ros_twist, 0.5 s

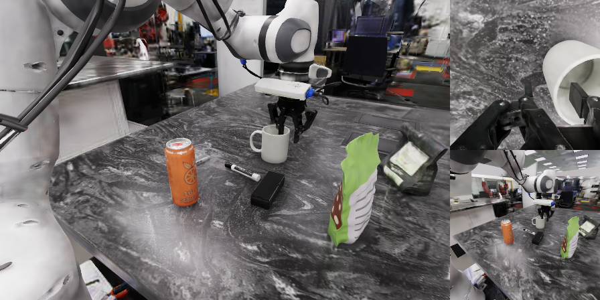R 643 -45 84, 0 0 -100, 0 100 0, 45. Camera 15 -350 397, 66 59 -47, 65 -76 -3

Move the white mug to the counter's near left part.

twist: {linear: {x: 0.000, y: 0.000, z: -0.001}, angular: {x: 0.01, y: 0.01, z: 0.00}}
gripper: {position: 0.006}
